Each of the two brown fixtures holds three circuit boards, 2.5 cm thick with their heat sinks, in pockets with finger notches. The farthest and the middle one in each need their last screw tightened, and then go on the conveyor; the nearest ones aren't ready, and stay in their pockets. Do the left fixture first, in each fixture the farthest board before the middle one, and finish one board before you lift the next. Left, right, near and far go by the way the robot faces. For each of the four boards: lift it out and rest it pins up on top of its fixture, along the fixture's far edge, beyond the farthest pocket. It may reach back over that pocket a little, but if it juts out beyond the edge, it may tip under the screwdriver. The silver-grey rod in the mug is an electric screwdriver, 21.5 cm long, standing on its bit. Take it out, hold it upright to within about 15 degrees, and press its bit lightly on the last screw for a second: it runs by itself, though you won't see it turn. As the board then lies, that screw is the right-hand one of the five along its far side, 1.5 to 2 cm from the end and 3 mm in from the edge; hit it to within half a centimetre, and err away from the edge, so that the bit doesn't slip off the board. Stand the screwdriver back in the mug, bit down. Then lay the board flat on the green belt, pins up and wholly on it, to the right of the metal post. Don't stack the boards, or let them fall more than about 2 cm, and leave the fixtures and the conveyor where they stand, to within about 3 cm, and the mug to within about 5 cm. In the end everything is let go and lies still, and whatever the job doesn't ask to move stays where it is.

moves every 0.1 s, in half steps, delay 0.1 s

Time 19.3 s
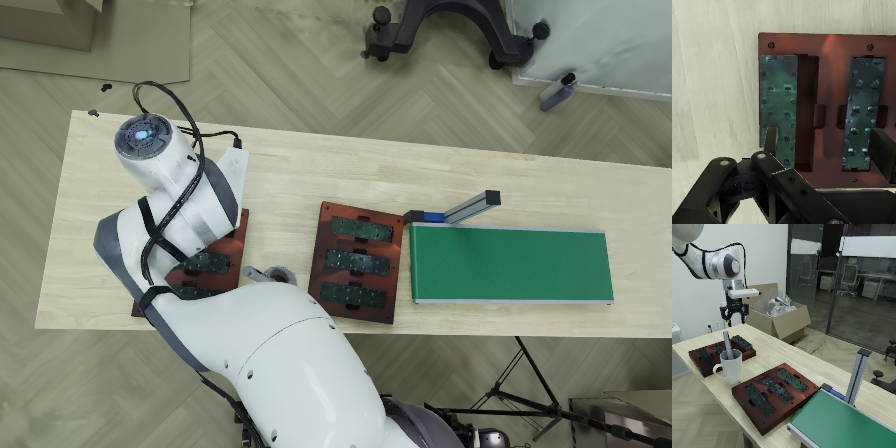C575 R475707292510599494492495400070e530597202

R561458433496504469500
R555462447497504473500
R556454446497502470500
R558450442497502470500
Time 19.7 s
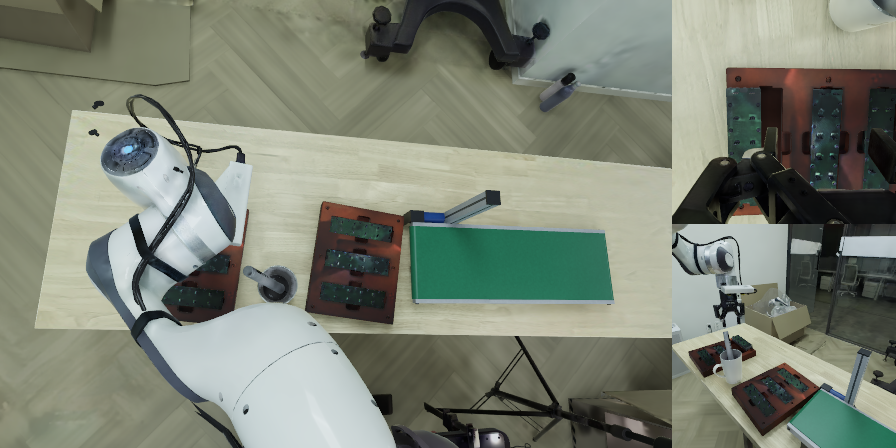C575 R481702282519598490491492401070e530589197

R549456453498502474500
R546456455498504474500
R544458460500504476500
R543460464500504476500
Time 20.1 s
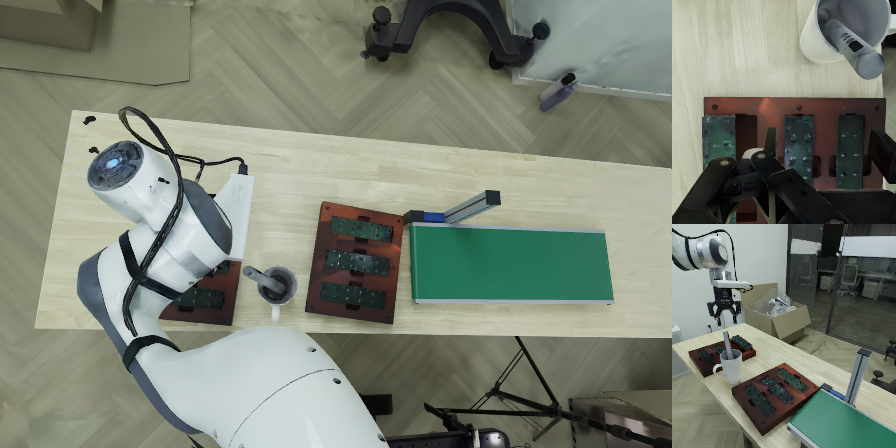C575 R487698274528595487491489401070e531584193

R538462471501502477500
R534466477501502480500
R528470483502502482500
R525474488502504485500
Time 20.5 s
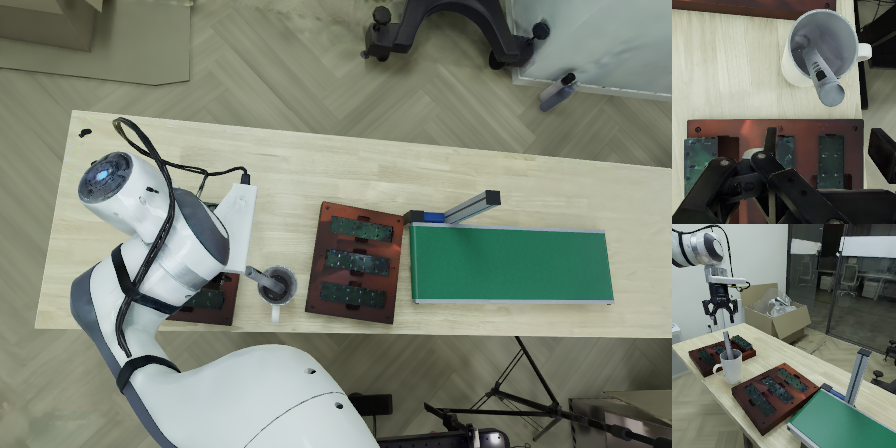C575 R491694269534593485490488401070e531581190

R522476494503504486500
R520476495503502486500
R519476497503502486500
R516476499505502487500
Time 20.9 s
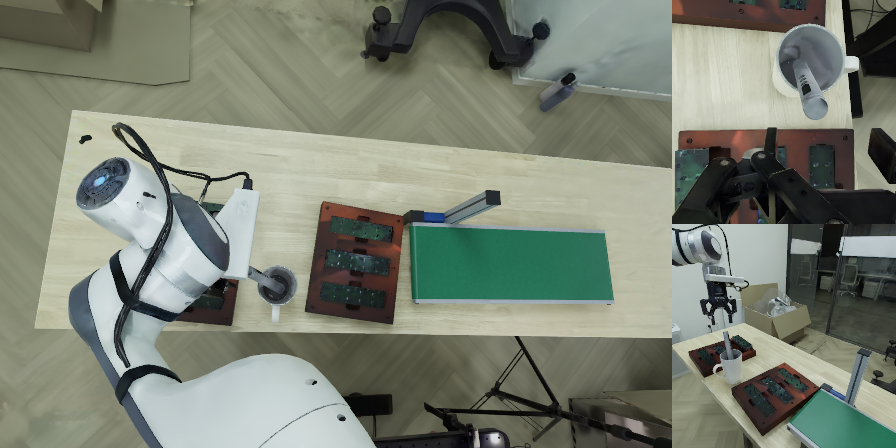C575 R493693266537592484490487401070e532579189

R513478502505502487500
R513480505506502489500
R510482508506504489500
R508484509505504490500
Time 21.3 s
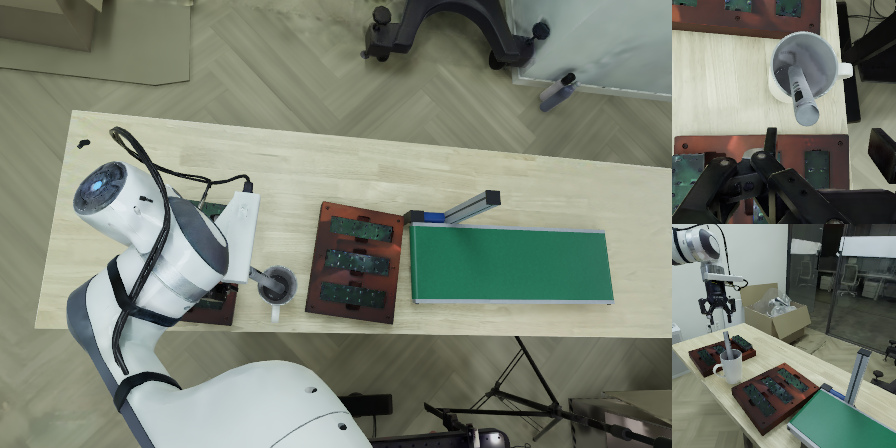C575 R493692265538591484490487401070e532578188

R508484512505504490500
R506486513505502490500
R506486513506502492500
R501486513505502493500
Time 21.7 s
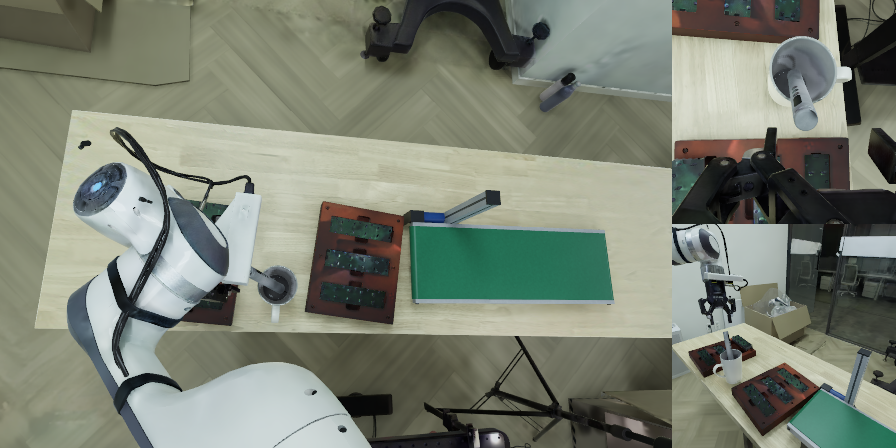C575 R495691265540591484489488401070e531578187

R498490510503502494500
R497494508
R497498508
R498504507
